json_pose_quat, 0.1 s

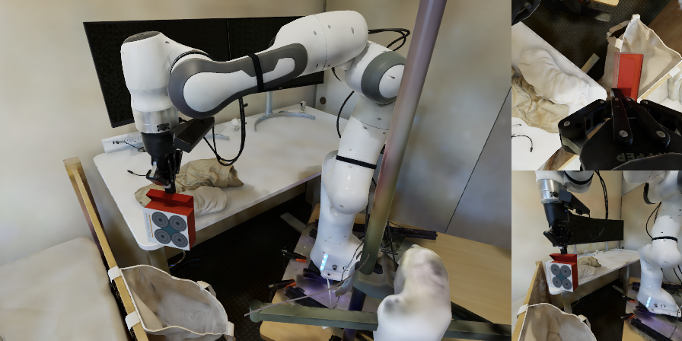R 373 321 215, 2 -3 -100, -19 98 -3, 2. Camera -54 761 609, 35 -79 -51, -91 -41 0
{"arm": {"position": [0.373, 0.321, 0.215], "rotation": [0.006, -0.094, 0.995, -0.016], "gripper": 0.002}}

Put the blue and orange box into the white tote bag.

{"arm": {"position": [0.333, 0.387, 0.191], "rotation": [0.013, -0.063, 0.998, -0.009], "gripper": 0.000}}
